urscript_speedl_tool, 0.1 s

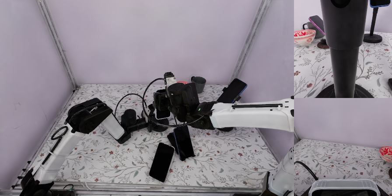R 64 417 525, -29 26 92, 96 6 28, 76. L 63 616 566, 92 3 40, 40 1 -92, 16. Camera 668, -1 64 77, 100 2 0

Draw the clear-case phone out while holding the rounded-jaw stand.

speedl(in_tool([-0.021, 0.020, 0.040, -0.07, -0.36, -0.16]), a=5) # right
rq_move(92) # right
speedl(in_tool([-0.021, 0.014, -0.011, -0.03, -0.01, 0.03]), a=5) # left
rq_move(255) # left
